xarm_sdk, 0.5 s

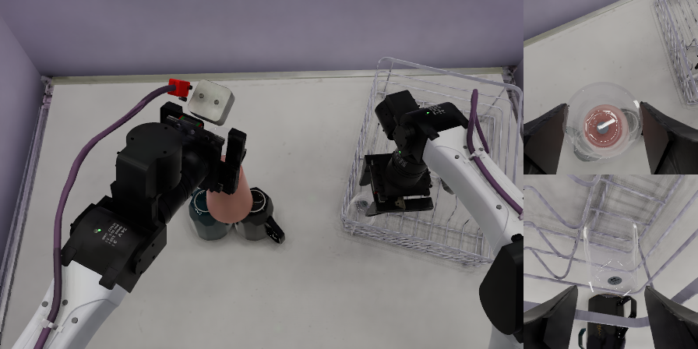R 382 -157 116, 0 0 -100, -100 -4 0, 62. L 381 109 335, 83 -43 -36, -46 -89 0, 64. Camera 34 55 929, 44 -1 -90, -3 -100 -1
right.set_servo_cartesian([382.0, -157.4, 115.9, -179.9, 0.1, -87.4])
right.set_gripper_position(595)
left.set_servo_cartesian([380.9, 108.6, 334.5, 180.0, -68.8, -27.3])
left.set_gripper_position(611)

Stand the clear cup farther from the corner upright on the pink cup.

right.set_servo_cartesian([379.6, -159.1, 82.8, -180.5, 0.1, -86.4])
right.set_gripper_position(585)
left.set_servo_cartesian([384.6, 106.7, 318.9, 179.3, -69.3, -26.7])
left.set_gripper_position(220)
